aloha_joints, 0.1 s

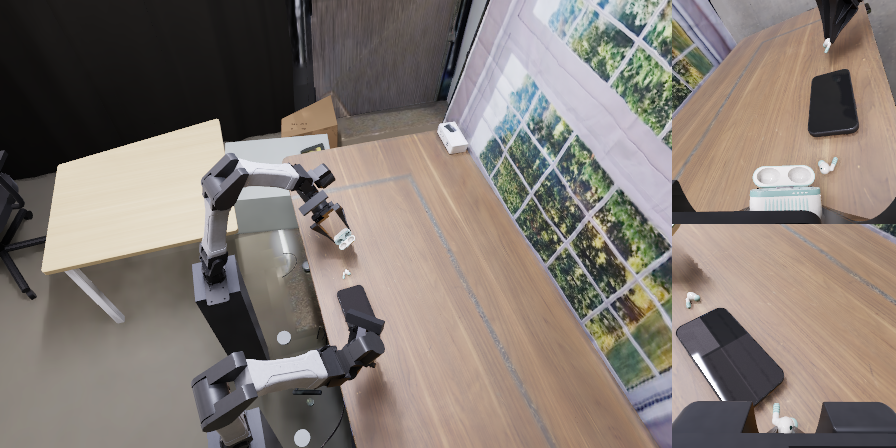R joints 9 92 53 -5 -28 -32, 391 -131 80, 57 56 -60, 76 -64 12, 11. L joints 18 108 73 -38 67 98, 417 237 100, 39 -84 -38, -88 -22 -42, 57. Camera 191 -502 1197, 16 57 -80, 96 -27 0
[0.311, 1.877, 1.267, -0.664, 1.165, 1.713, 0.77, 0.154, 1.600, 0.933, -0.080, -0.485, -0.554, 0.15]

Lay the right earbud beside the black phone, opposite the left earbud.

[0.311, 1.877, 1.267, -0.664, 1.165, 1.713, 0.22, 0.124, 1.622, 0.877, 0.034, -0.427, -0.501, 0.10]
